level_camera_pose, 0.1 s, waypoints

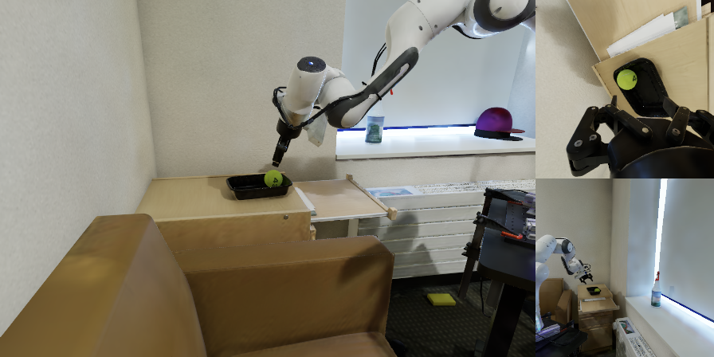R 37 281 1021, -20 84 50, -31 44 -85, 88. Camera 424, 0 33 94, 100 0 0
R509570505480584550469544415088

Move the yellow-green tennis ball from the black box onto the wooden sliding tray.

R499580510476581554469546417088
